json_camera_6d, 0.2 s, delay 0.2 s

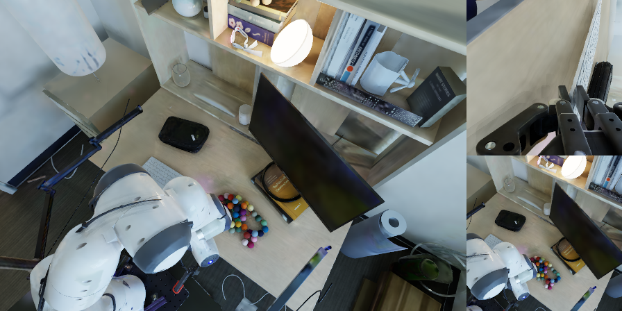R -232 194 1091, -46 -46 76, -22 -76 -60, 13. Camera 1076, 0 -45 -89
{"arm": {"position": [-0.232, 0.194, 1.091], "rotation": [-0.859, 0.449, -0.248, -0.225, -0.764, -0.605], "gripper": 0.013}}

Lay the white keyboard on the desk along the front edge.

{"arm": {"position": [-0.232, 0.201, 1.094], "rotation": [-0.855, 0.461, -0.237, -0.246, -0.762, -0.598], "gripper": 0.000}}
